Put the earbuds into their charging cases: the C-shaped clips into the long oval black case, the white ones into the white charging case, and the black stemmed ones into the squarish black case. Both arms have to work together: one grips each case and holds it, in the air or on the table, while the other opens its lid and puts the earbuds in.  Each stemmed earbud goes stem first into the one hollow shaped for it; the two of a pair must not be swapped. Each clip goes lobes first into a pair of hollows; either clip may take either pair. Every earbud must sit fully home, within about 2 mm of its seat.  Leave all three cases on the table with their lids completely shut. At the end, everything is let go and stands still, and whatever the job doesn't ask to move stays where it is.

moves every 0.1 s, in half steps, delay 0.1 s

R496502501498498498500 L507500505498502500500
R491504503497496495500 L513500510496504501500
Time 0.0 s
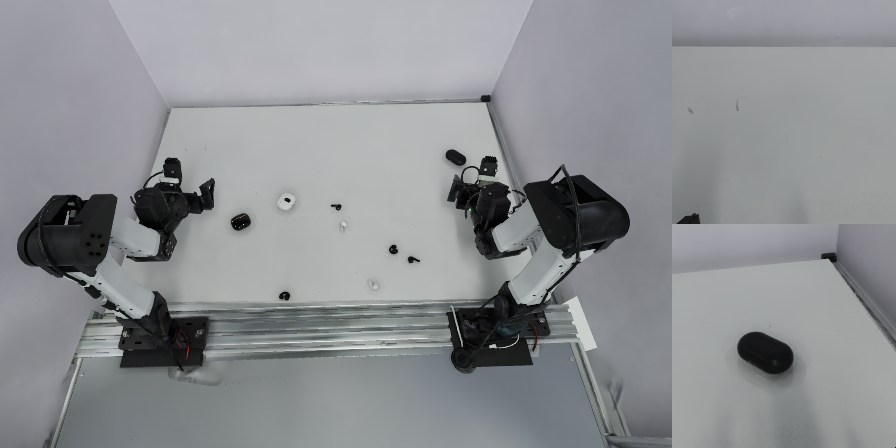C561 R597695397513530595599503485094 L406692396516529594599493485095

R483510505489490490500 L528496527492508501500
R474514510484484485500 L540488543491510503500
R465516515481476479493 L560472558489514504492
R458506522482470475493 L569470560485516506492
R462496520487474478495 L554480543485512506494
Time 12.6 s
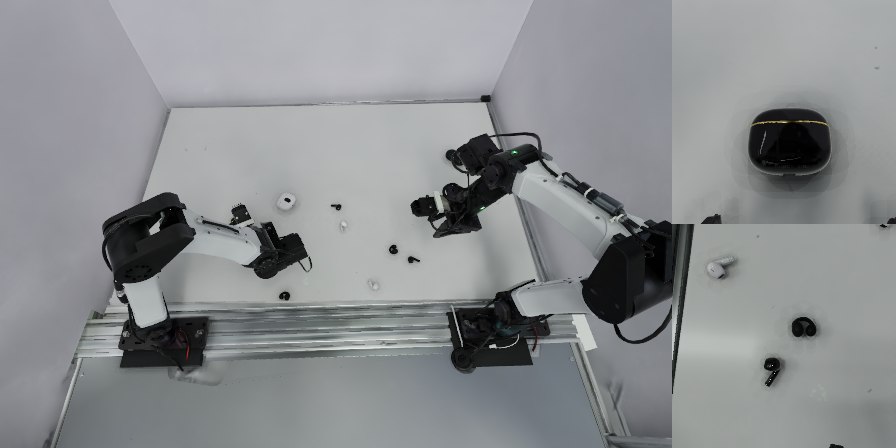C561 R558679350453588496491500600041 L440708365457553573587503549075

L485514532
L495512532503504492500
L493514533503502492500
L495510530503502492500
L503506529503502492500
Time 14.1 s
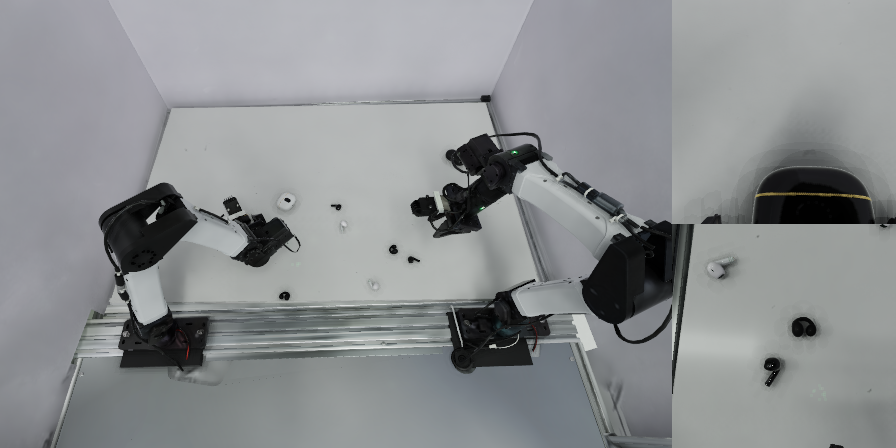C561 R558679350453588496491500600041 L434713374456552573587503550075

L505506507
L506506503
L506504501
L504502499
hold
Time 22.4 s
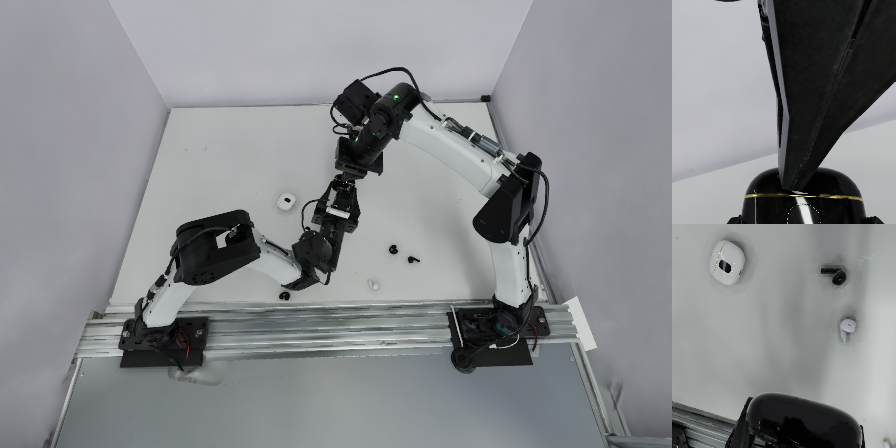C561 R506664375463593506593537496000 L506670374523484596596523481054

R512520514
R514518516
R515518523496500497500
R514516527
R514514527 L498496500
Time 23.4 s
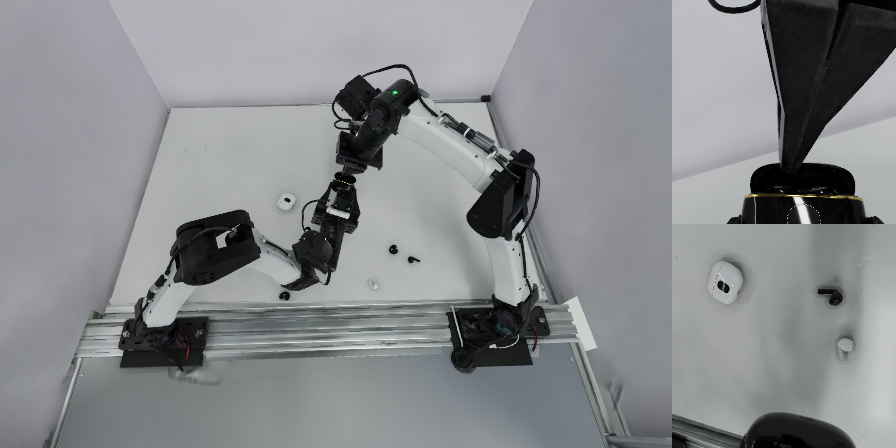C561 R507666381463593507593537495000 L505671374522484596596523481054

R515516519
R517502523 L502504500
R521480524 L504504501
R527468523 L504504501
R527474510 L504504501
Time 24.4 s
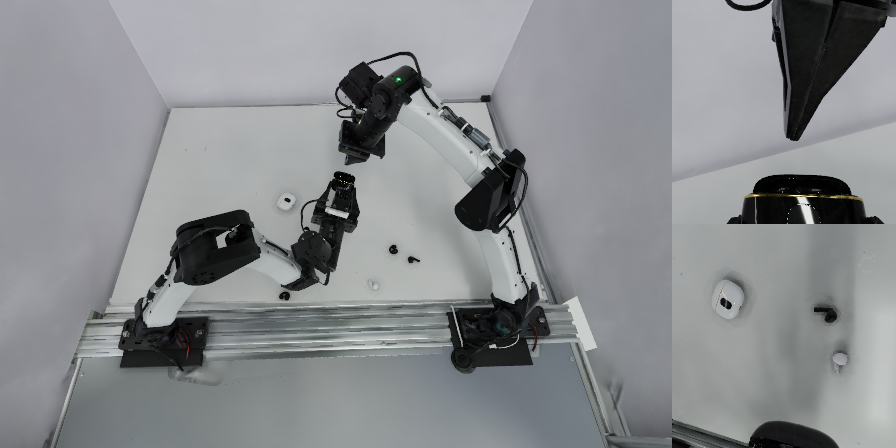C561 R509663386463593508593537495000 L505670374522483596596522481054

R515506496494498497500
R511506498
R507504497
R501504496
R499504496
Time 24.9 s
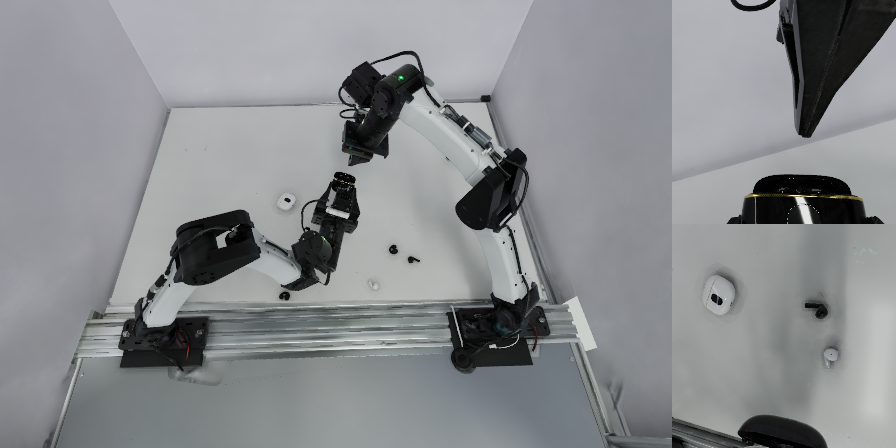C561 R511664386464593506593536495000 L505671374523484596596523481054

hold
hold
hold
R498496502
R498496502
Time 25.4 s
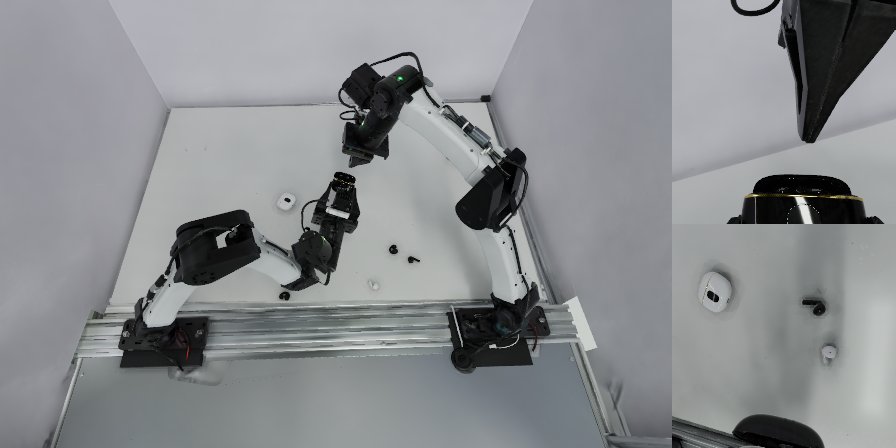C561 R511665385465594505593535495000 L505671374523484596596523481054

R506498503504496501514
R514502504504494499506
R538510506507486493506
R559502513513480492500
R579496515518472491505
R589488514523466494505
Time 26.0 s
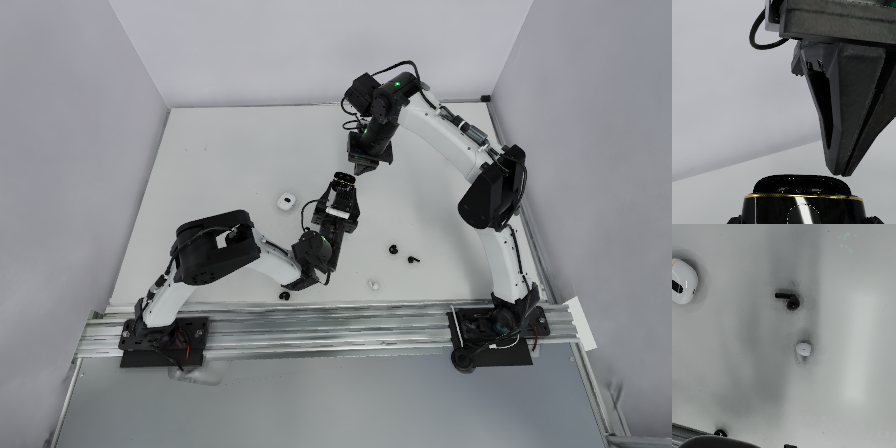C561 R518672384472596498596528501005 L505671374523484596596523481054

R579482513525466494500
R578490506523462494506
R576498504524460492505
R569506501520464491500
R564514490516460488500
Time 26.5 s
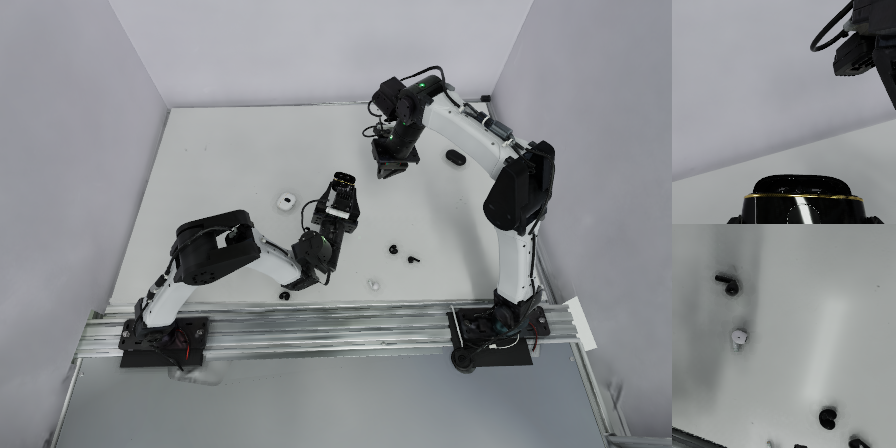C561 R534676383478597497595523521012 L505671374523484596596523481054

R555518483516454488500
R540528466512448488507
R527534456508444487507
R516534452506444489507
R509538447506442491500
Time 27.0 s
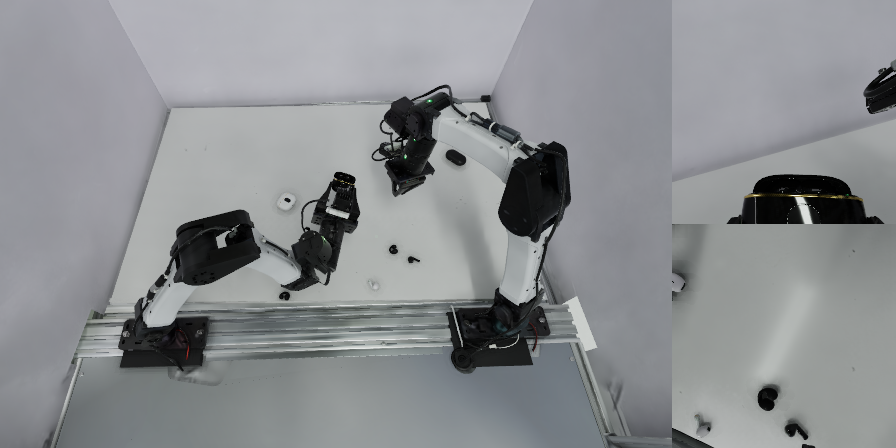C561 R542685375487599490587516546019 L505671374523484596596523481054

R508538440504442490500
R508534438501442492500
R513532441501444492505
R515532442501444494505
R512518461503458496500
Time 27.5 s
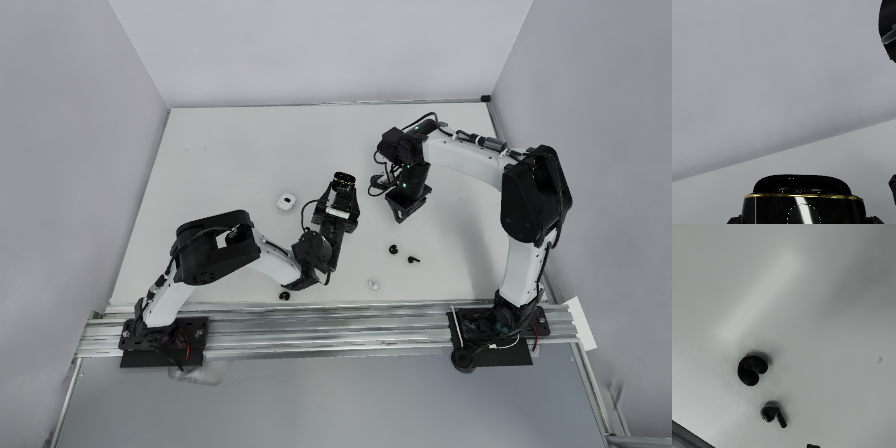C561 R544696362498598481569515571025 L505671374523484596596523481054

R511512467503462496500
R510508473504466499500
R513512468503466496500
R513506472502472498500
R509500481504476499500
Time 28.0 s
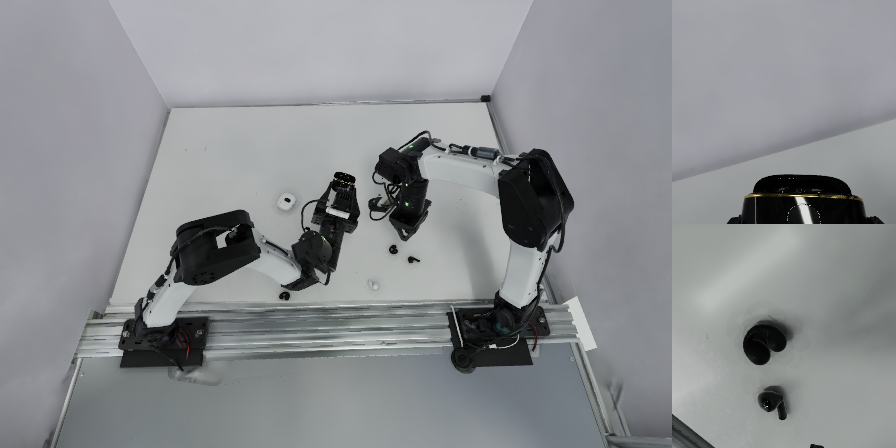C561 R547701354504597477555517582025 L505671374523484596596523481054

R508498485504478501500
R509498483504480499500
R509498483502482498500
R508498485502484498500
R506494491504486499500
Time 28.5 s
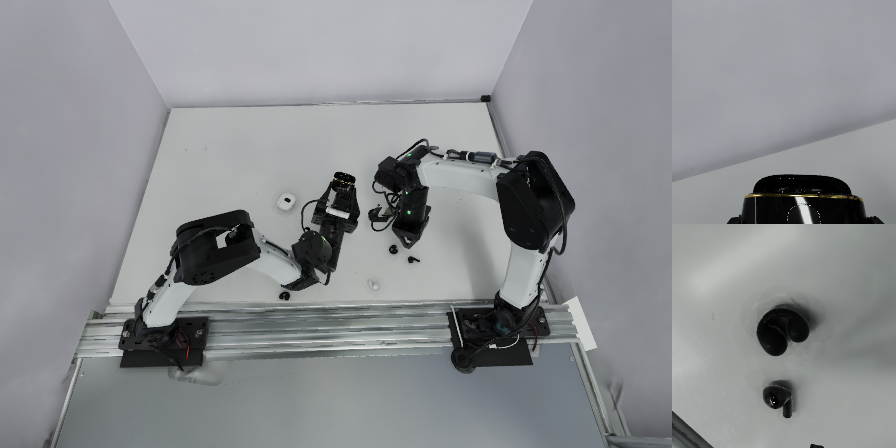C561 R548703351507597476547518586025 L505671374523484596596523481054

R506494491504486499505
R506494489504486499505
R506494489504488499500
R505492493504490499500
R502488498506494501500
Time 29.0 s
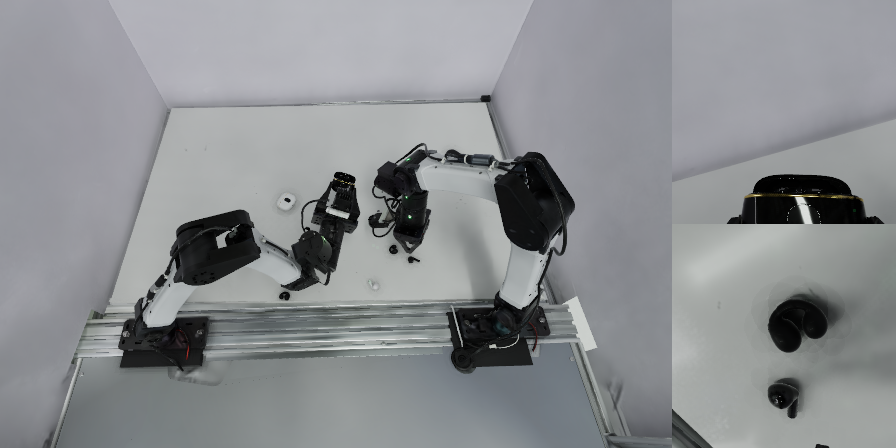C561 R549704349509596475543519588029 L505671374523484596596523481054

R502488500506494501500
R502488500506496501500
R502488500506496501500
R502488498
R502492498
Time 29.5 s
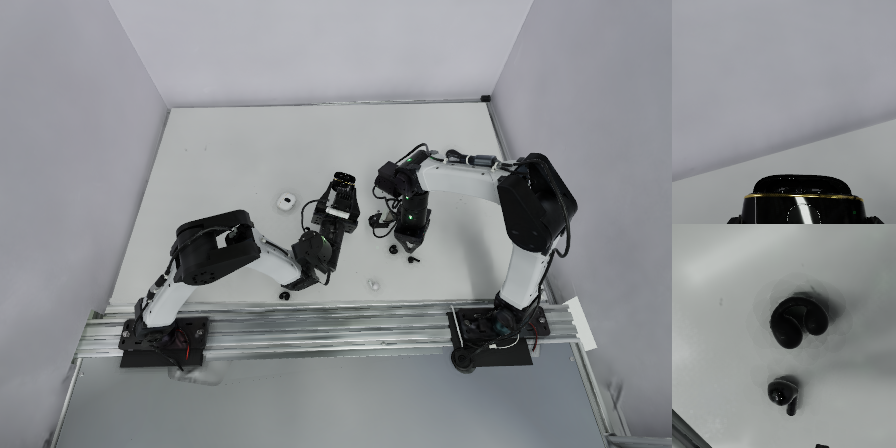C561 R549703350508597478541517589029 L505671374523484596596523481054

hold
hold
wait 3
R500508498
R501512496
R501528494498500498500
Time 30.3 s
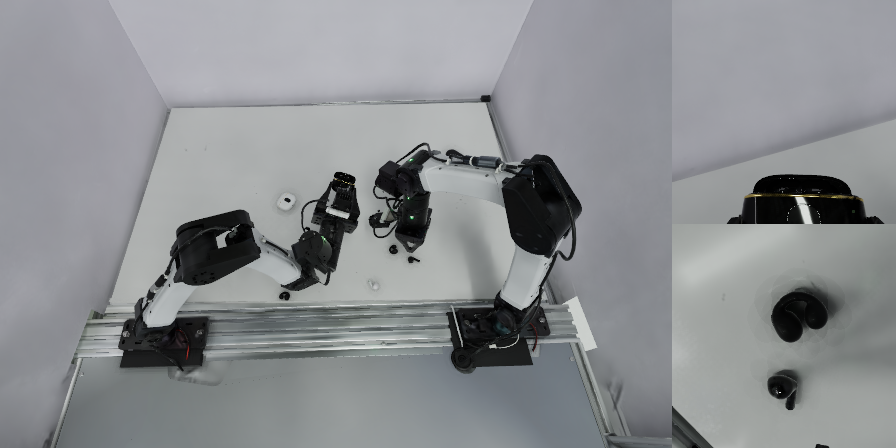C561 R550703349509597478541516590029 L505671374523484596596523481054

R501540492
R499546494
R499548496
R496544499
R496538501
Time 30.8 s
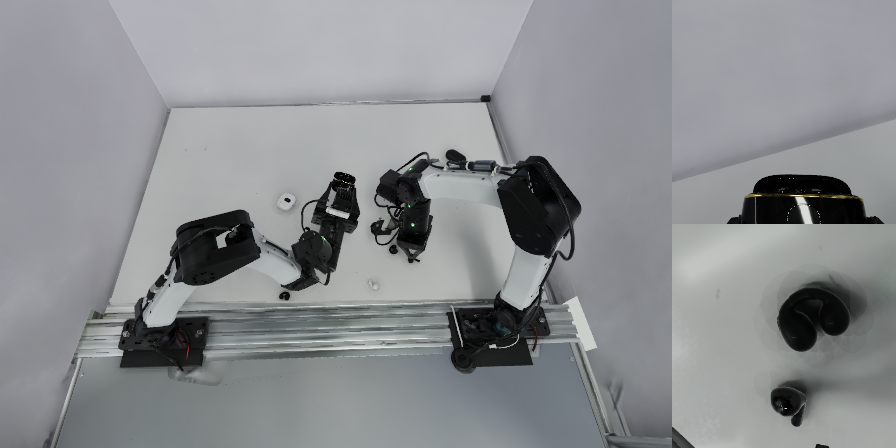C561 R551708347509597478540517590029 L505671374523484596596523481054

R496534501
R496532501
R496532499
R498530498
R498528498
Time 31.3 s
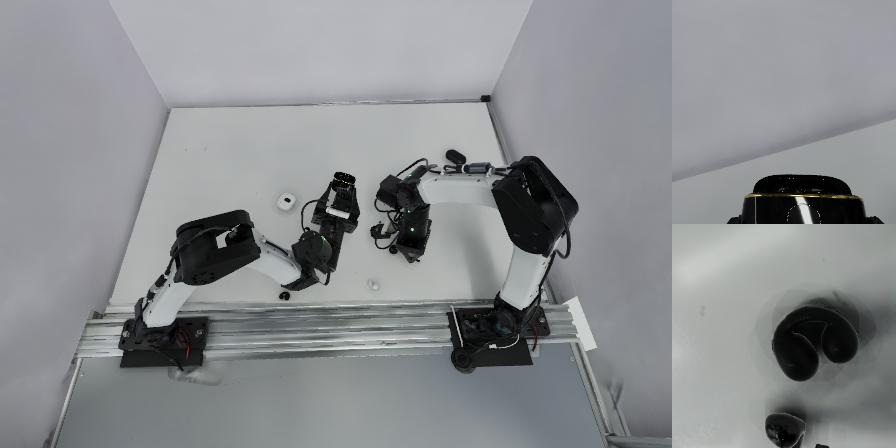C561 R551712346509597479539516591029 L505671374523484596596523481054

R498526500
R498522500
R498520500
R498516500
R498514500497504495500
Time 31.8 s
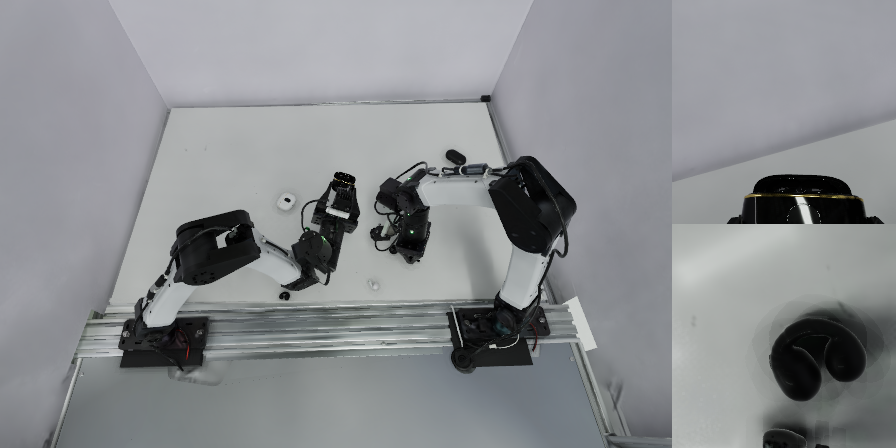C561 R551713346508597479539516591029 L505671374523484596596523481054

R500514498497504495500
R500514500497504495500
R498510502
R495504503
R495500505
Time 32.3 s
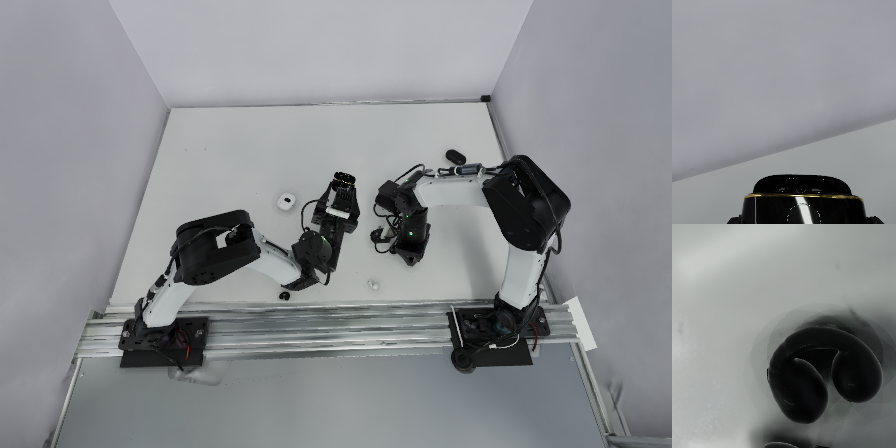C561 R552716346511597477540517590029 L505671374523484596596523481054

R495498505
R495498505
R495498505
R495498505
R495498503
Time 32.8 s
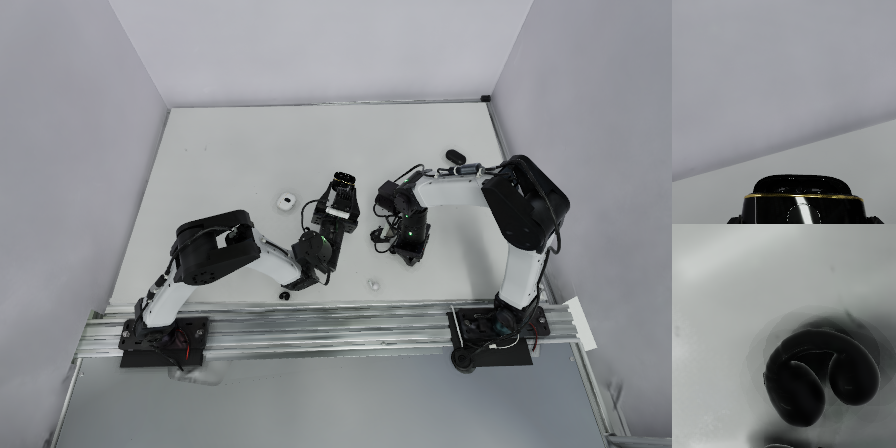C561 R551716346510597477541517590029 L505671374523484596596523481054

hold
hold
hold
R500498500500500500480
R500498500500500500480
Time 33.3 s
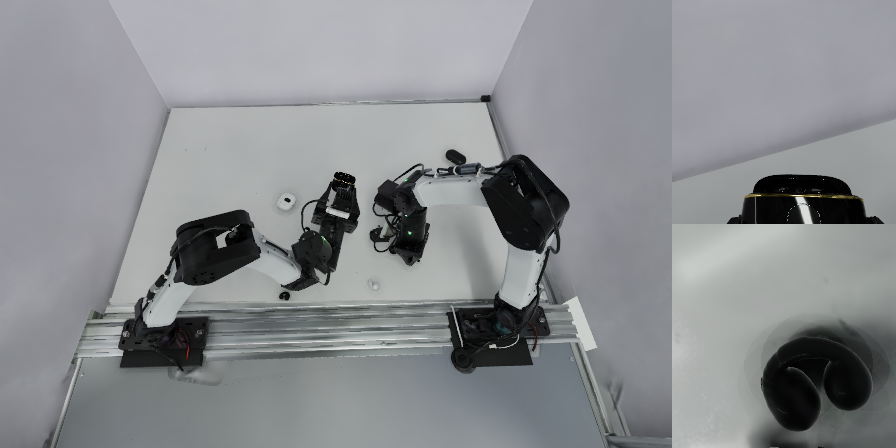C561 R551716346510597477541517590023 L505671374523484596596523481054

R500498500500500500486
R500498500500500500492
R500500500500500500492
R500500500500500500492
R500494500
R500488500
R500474500
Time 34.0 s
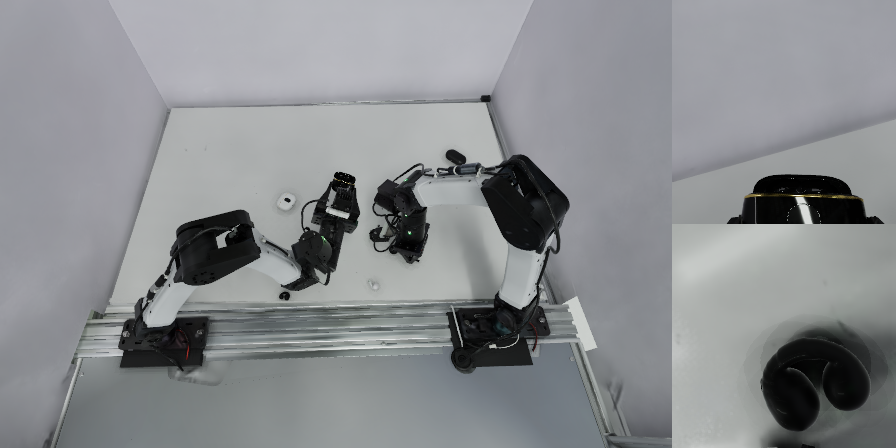C561 R550715347510597478541516590018 L505671374523484596596523481054

R503460496
R505440497500504498490
R504426499502506498490
R499418506509516497490
R496418512511522496490
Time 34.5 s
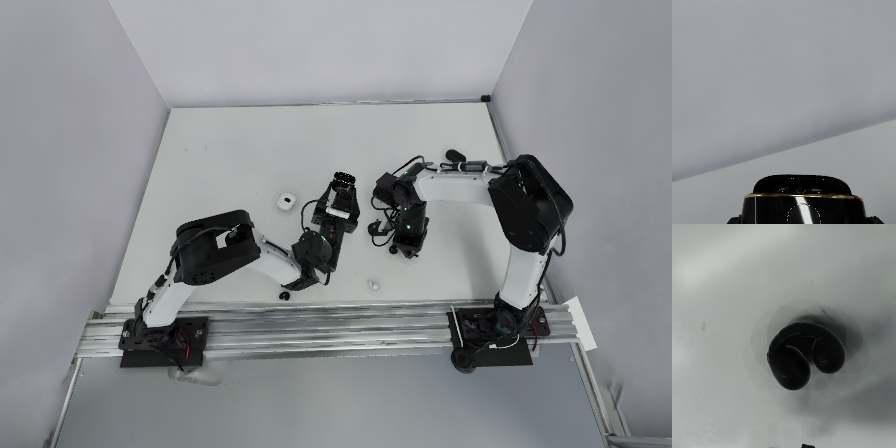C561 R549707349508598480543515589018 L505671374523484596596523481054

R493424517515532494490
R491430521517540495490
R490432525521546495490
R490430527523550498490
R490428527524552500490
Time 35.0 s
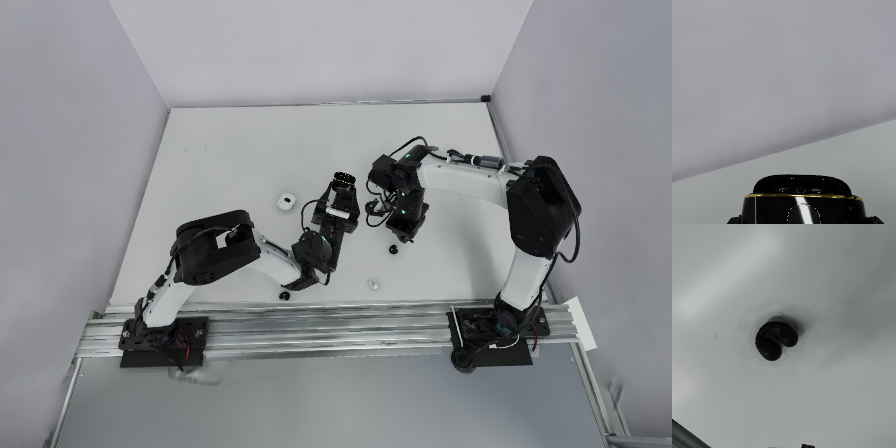C561 R544696354506599490561505579018 L505671374523484596596523481054

R492426527524552502490
R492424527524552502490
R492424527524552504490
R487426530523554506490
R482428534523554508490
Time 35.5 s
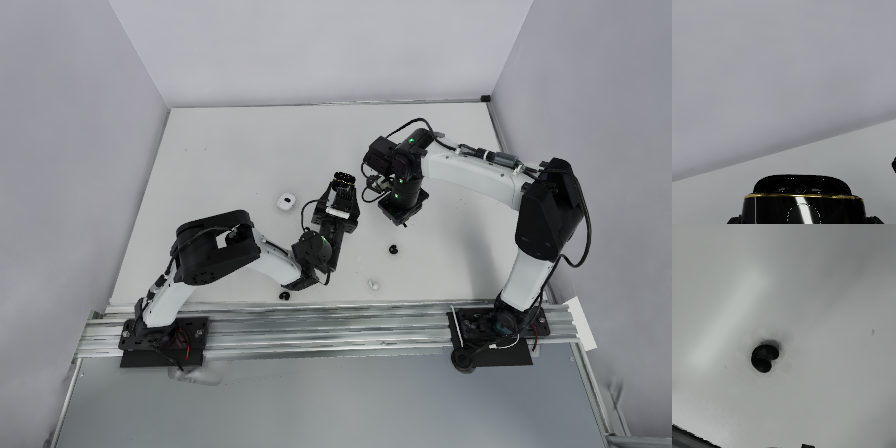C561 R539685360502600502581497559018 L505671374523484596596523481054

R473428542523554510490
R465432551523554510490
R459446556521552509490
R456462558517552509490
R473484540510540504490
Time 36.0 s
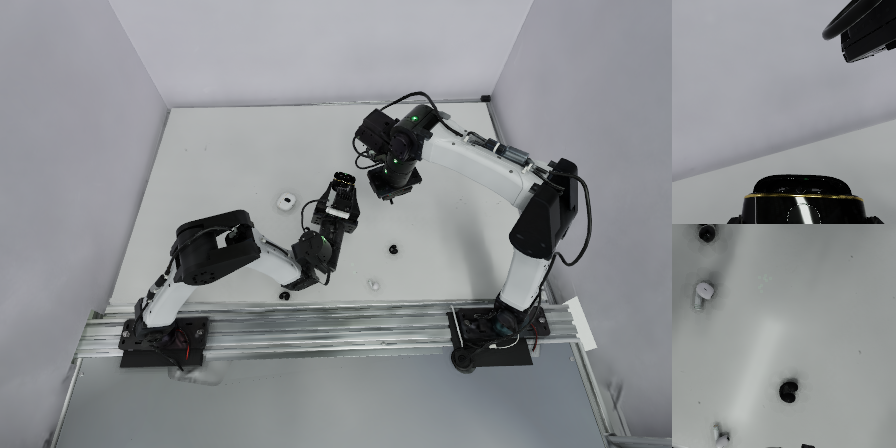C561 R530671370495598517595499532018 L505671374523484596596523481054

R473480540511540506490
R471474544513542508490
R459464552516546513490
R455464556516548515490
R474478538511538508490
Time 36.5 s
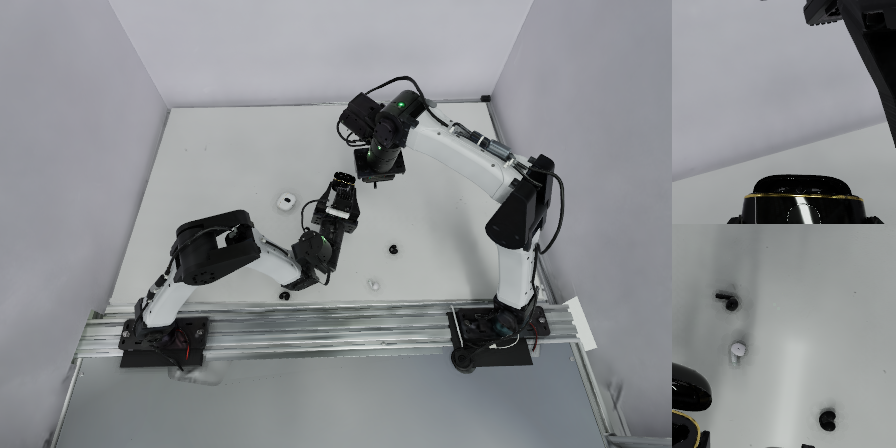C561 R521665379491596526599506509018 L505671374523484596596523481054

R480484533509536508490
R485488528509534508490
R483484530511532508490
R479488527511530510490
R480494521509526508490
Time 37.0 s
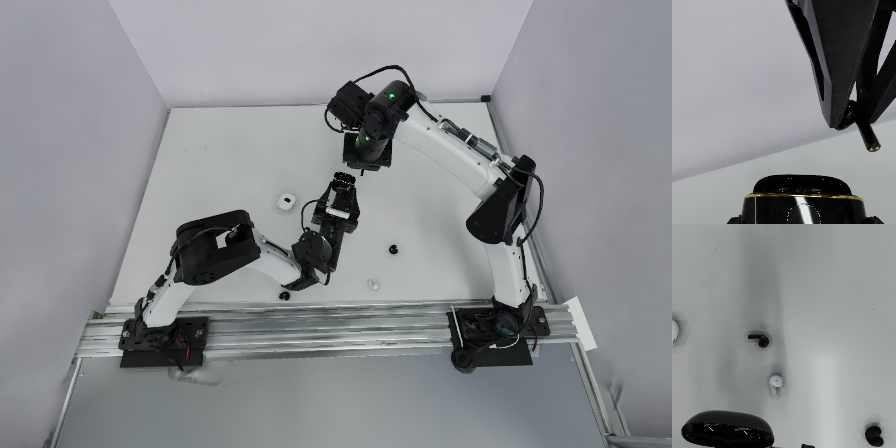C561 R516662383490594532599513491018 L505671374523484596596523481054

R483500518507524505490
R490500515508518503490
R492504511506514503490
R495506507506512501490
R493508505506510501490
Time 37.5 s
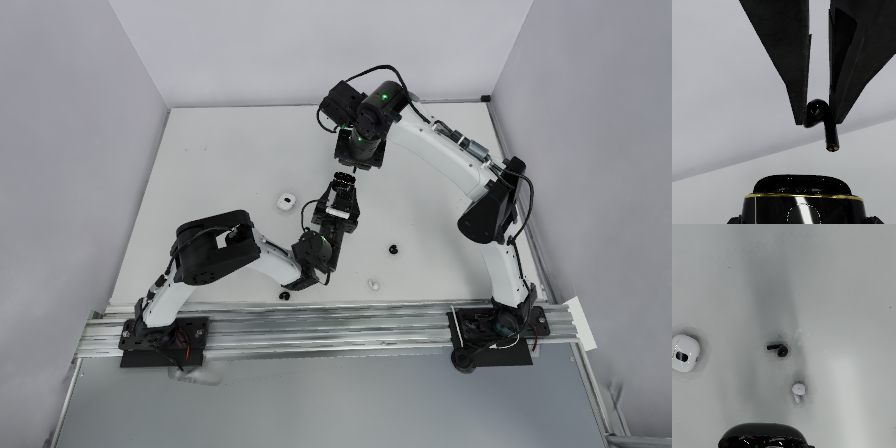C561 R513661384490593534597517482018 L505671374523484596596523481054

R493510505506508501490
R493514503506506501490
R499512508506506499490
R500504510508504499490
R500492512510504502490
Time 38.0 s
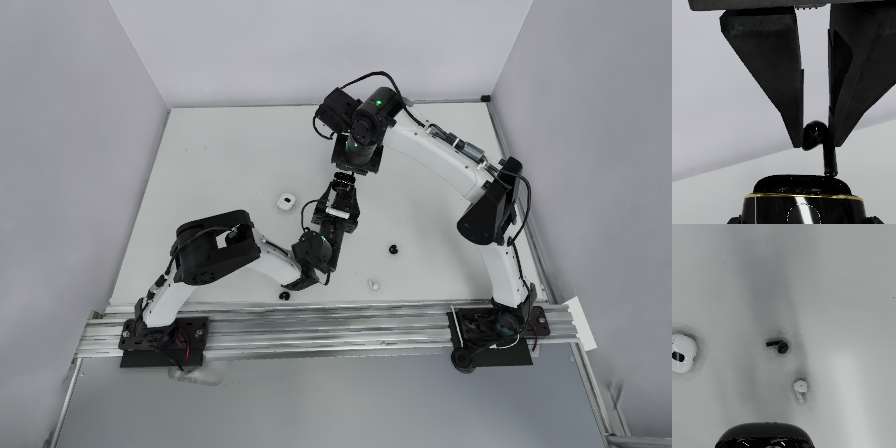C561 R512664383491594534597516480018 L505671374523484596596523481054

R502492512508504501490
R502494511508502501490
R502494511508502501490
R503494509506502501490
R503488507506502503490
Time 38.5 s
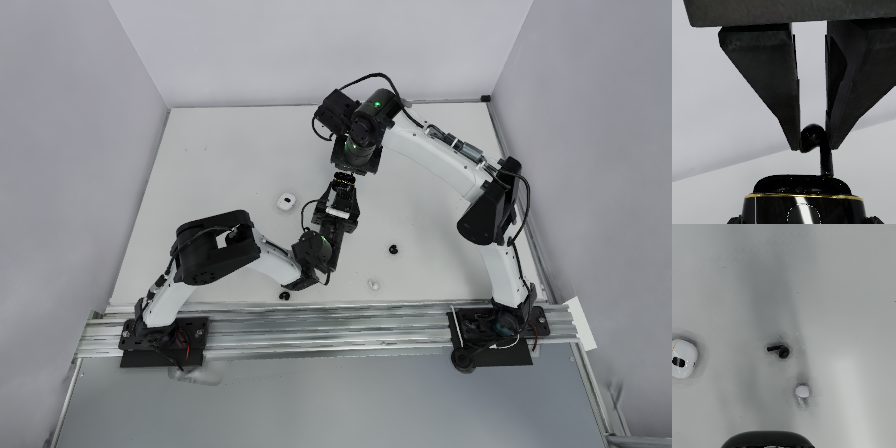C561 R512665384492593535596516479018 L505671374523484596596523481054

R501484504
R502486500
R502488498
R502494498
hold
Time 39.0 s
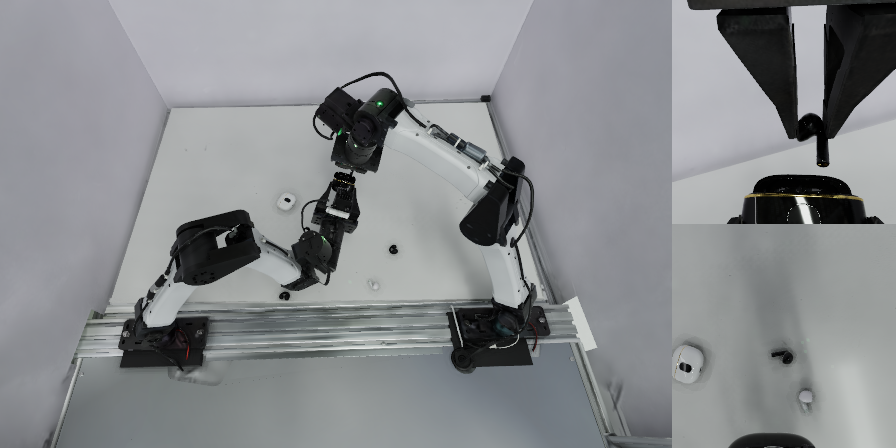C561 R512663384490592538596519479018 L505671374523484596596523481054

R500506500
R500506500
R500506498
R500504498
R500504500
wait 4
R497508495501500496490
R493514491503500496490
R492516487
R492518485
R492506487
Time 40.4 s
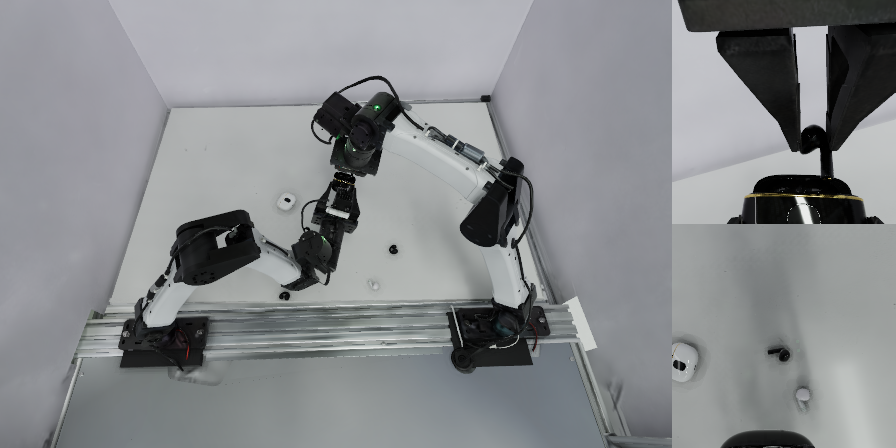C561 R511666382493593537597516479018 L505671374523484596596523481054

R493496493506502503490
R495492493508502503490
R495490491506502503490
R496492489
R496494487
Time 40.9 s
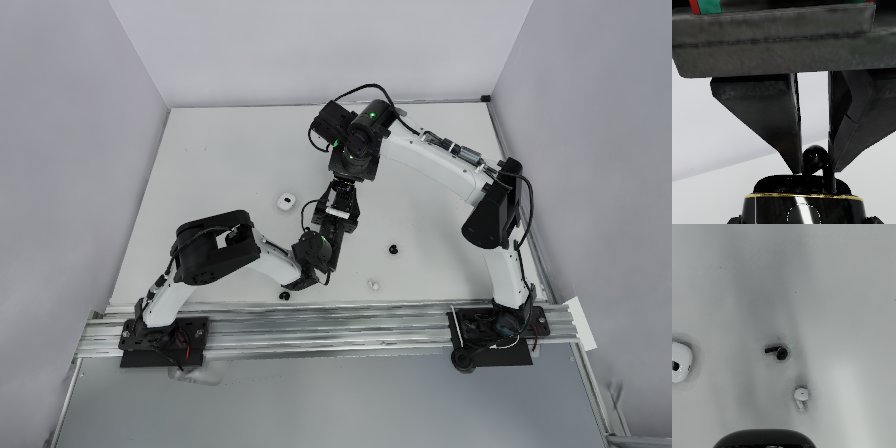C561 R511667382494592539596516478018 L505671374523484596596523481054

R498498486
R499500484
R501500484
R503502484
R506504487
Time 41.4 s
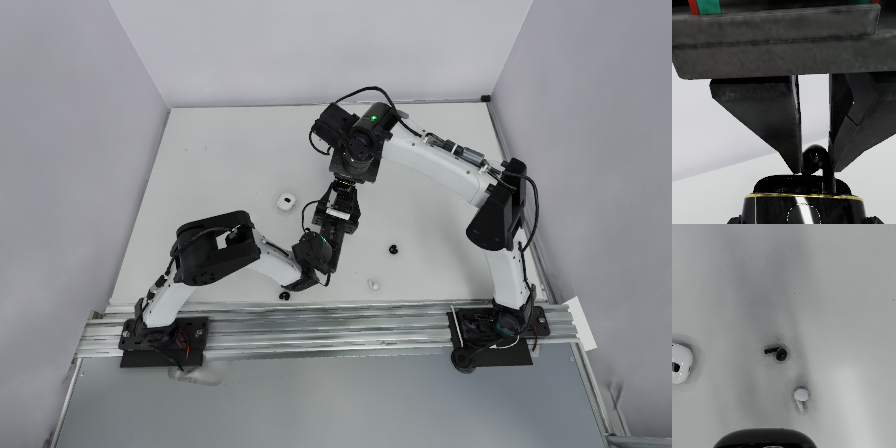C561 R512667381494591540596517478018 L506671373523484596595523481054

R508504487
R508504487
R508504489
R506506491
R503508492
